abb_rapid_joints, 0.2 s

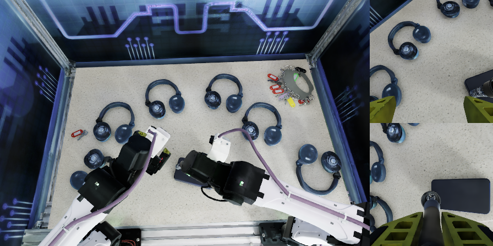R joints 64 88 82 -57 20 82, 217 -3 211, 50 23 -83, -27 -87 -41, 16. L joints -38 62 60 -42 -12 8, 271 137 235, 68 -27 -69, -56 -79 -25, 68. Camera 38 42 917, 40 0 -92, -4 -100 -1
T_ROB_R: MoveAbsJ [64.0,88.1,82.1,-56.7,20.3,81.6], vmax, fine, tool0;
T_ROB_R: g_MoveTo 16.1;
T_ROB_L: MoveAbsJ [-38.1,62.3,60.2,-41.9,-11.9,8.2], vmax, fine, tool0;
T_ROB_L: g_MoveTo 67.8;

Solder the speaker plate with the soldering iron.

T_ROB_R: MoveAbsJ [64.2,88.4,80.9,-54.5,20.4,81.3], vmax, fine, tool0;
T_ROB_R: g_MoveTo 0.0;
T_ROB_L: g_MoveTo 68.7;
